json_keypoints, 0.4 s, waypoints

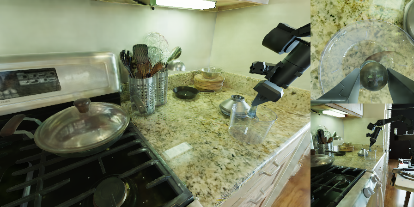R 423 -1 142, 37 11 -92, 27 -96 0, 24. Camera 206 500 352, 79 -42 -44, -48 -88 -1
{"arm": {"points": [378.6, -13.8, 252.5, 417.5, 20.2, 141.9, 429.2, -22.2, 141.8]}}

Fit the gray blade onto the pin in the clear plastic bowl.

{"arm": {"points": [378.3, -12.8, 227.7, 417.8, 17.5, 116.8, 427.8, -19.3, 116.9]}}
